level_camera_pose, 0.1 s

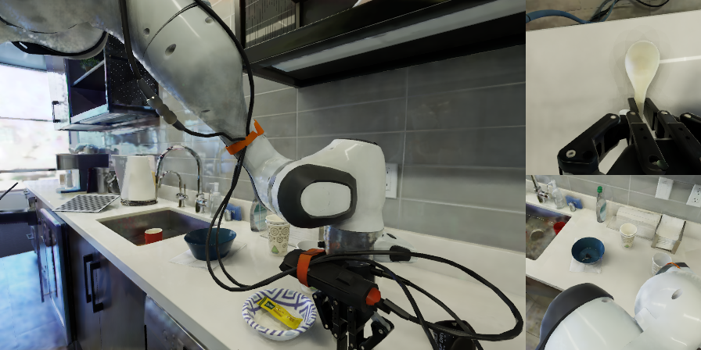R 136 334 386, -2 100 -3, -65 1 76, 11. Camera 359, 0 10 100, 100 0 0
R534583346498600497435501576011

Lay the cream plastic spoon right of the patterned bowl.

R536586347500600500434500575000
